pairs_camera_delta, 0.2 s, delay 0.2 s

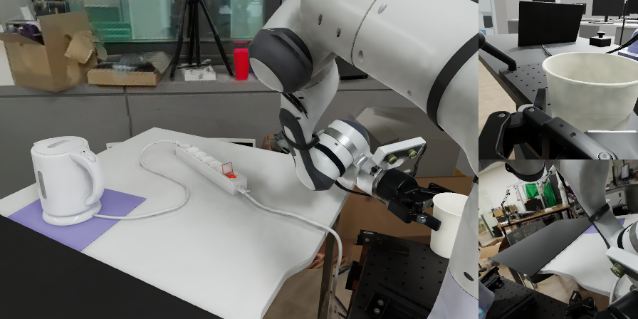R 419 118 765, 51 39 -77, -86 21 -46, 88. Camera 529, 0 -91 -42

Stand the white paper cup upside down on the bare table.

position x=+0 y=-6 z=-2 rotation rx=+0.1 ry=+0.2 rz=-0.4 grip=-7
